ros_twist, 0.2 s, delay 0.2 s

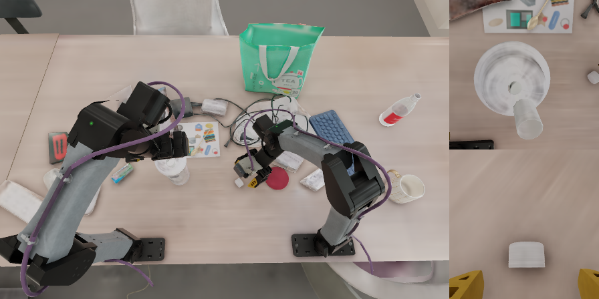R 226 -60 45, -39 58 -72, 82 57 2, 58. L 238 170 276, 24 -11 -96, 5 -99 13, 92. Camera 4 21 850, 37 -2 -93, -3 -100 1

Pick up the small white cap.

right_twist: {linear: {x: -0.003, y: 0.005, z: -0.001}, angular: {x: -0.01, y: -0.01, z: -0.01}}
right_gripper: {position: 0.058}
left_twist: {linear: {x: 0.000, y: 0.000, z: 0.000}, angular: {x: 0.00, y: 0.00, z: 0.00}}
left_gripper: {position: 0.093}
